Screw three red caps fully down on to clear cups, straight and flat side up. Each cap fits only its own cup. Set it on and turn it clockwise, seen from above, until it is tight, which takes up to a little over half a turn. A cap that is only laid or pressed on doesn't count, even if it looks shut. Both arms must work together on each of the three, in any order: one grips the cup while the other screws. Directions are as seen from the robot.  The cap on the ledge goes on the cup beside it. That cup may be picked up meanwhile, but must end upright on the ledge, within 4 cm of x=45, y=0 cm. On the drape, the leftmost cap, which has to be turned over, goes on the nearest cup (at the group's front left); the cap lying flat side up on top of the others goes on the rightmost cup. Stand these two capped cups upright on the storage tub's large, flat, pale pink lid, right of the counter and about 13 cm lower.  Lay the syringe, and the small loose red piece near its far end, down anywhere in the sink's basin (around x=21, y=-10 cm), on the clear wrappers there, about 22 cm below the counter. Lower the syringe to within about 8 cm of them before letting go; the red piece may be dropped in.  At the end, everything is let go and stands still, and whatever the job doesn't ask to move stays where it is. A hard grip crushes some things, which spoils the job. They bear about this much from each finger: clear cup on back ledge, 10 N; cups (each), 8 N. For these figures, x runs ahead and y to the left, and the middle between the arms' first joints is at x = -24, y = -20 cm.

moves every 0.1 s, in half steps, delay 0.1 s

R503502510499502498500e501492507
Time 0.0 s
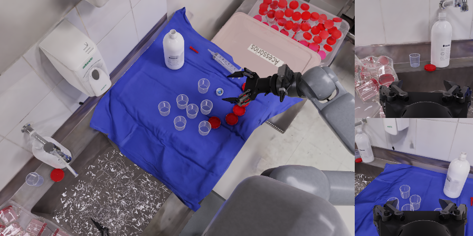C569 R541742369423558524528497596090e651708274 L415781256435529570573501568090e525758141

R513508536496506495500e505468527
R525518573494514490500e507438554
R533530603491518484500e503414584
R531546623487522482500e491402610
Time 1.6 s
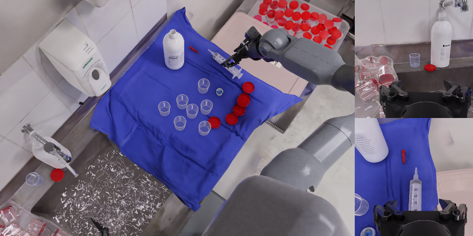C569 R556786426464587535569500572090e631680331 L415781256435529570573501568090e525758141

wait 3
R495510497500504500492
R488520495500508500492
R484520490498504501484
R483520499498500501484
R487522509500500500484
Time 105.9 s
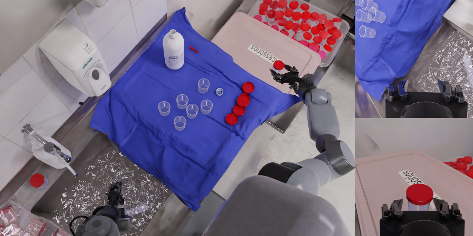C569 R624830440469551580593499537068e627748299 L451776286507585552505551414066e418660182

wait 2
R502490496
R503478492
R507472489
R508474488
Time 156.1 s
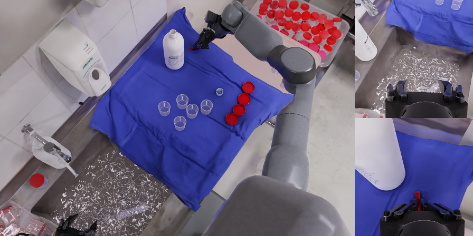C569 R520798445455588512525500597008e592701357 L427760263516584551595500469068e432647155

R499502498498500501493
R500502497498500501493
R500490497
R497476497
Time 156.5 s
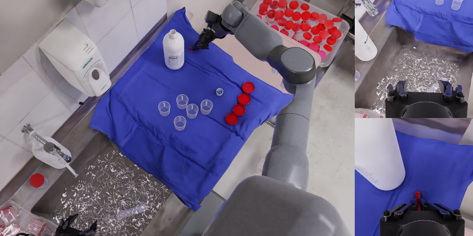C569 R520798445455588512525500597008e592701357 L427760263516584551595500469068e432647155

R501468502
R500468503
R498472501
R498472501
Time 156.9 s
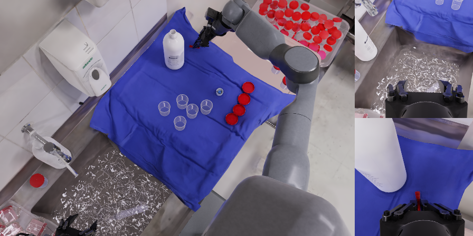C569 R520793445455588511525500597008e594699357 L427760263516584551595500469068e432647155

R500468500
R500466503
R498464501
R498470501
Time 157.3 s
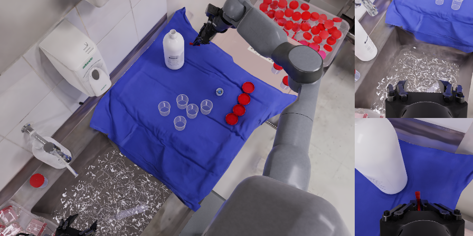C569 R520788445455589511525500597008e595698356 L427760263516584551595500469068e432647155

R498482501
R498492501
hold
hold
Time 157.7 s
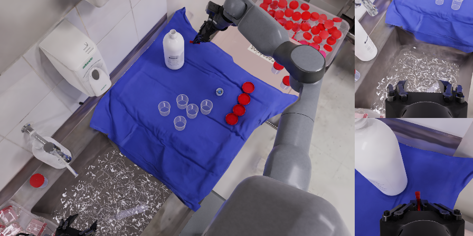C569 R520785445455588512525500597008e597697356 L427760263516584551595500469068e432647155

R496500459493490501493e513498494
R491500366476470502493e541496483
R500492300464456504493e559492473
R512488332471464503493e553492476
R514492427489486499493e528496487
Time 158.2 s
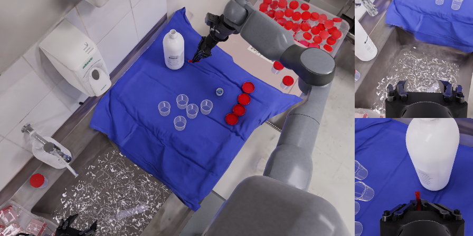C569 R519784417453587485503518598008e603696353 L427760263516584551595500469068e432647155

R507498486
hold
hold
hold
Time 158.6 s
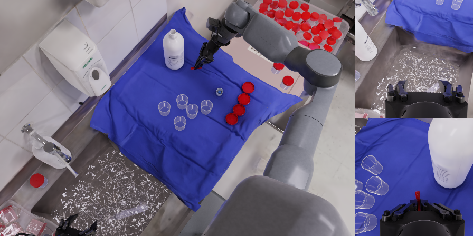C569 R520784411454587481500521598008e605696352 L427760263516584551595500469068e432647155

hold
R472500482500490503493e490504506
R396500428500466506493e460514518
R308496349501436510493e419528535
R246488267501412517493e385540541
R336490335500440513493e421528525
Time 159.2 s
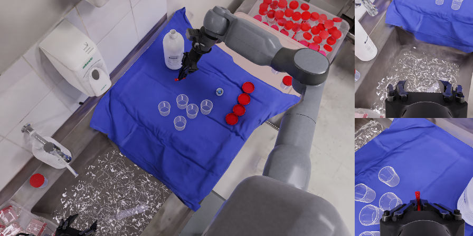C569 R496783392458586470471519594008e596699356 L427760263516584551595500469068e432647155

R351482307500436516493e411534518
R344472255503420521493e390546515
R377472297497438518493e411536510
R413470314499446517493e420534502
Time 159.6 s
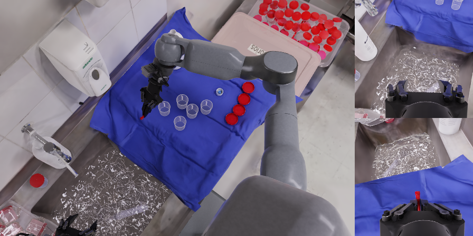C569 R465779351468582452429512569008e577707360 L427760263516584551595500469068e432647155

R430468323503446519493e424534497
R441466332499452517493e431530496
R476486426499480508493e469514498
R494496484
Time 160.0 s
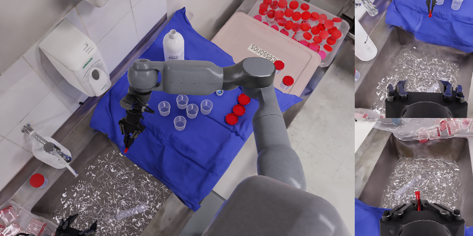C569 R454774321475579444410504544008e564712360 L427760263516584551595500469068e432647155

hold
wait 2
R482528489e483514496
R447600456504498499493e442550481
R417680403506494498493e398592458
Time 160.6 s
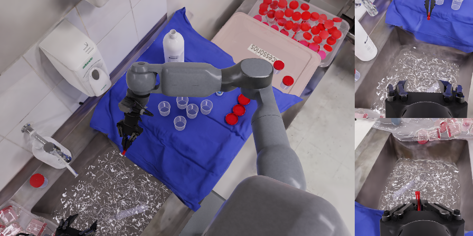C569 R450778320474580445410501545008e561715358 L427760263516584551595500469068e432647155

R414720344503490497493e382620432
R434702325500488497493e396616421
R464634360499490498493e430582433
R487556427e469538466
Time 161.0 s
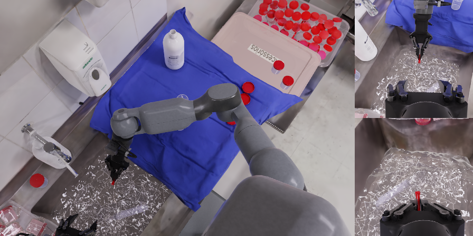C569 R435816296477582448408499540008e543734348 L427760263516584551595500469068e432647155

R496512480
R498502501
hold
hold
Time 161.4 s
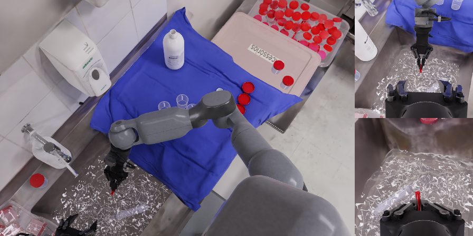C569 R434820290478582447408500539008e540738344 L427760263516584551595500469068e432647155

hold
R499500498500500500538
R499500498500500500538
R500500500500500500530
R500500500500500500511
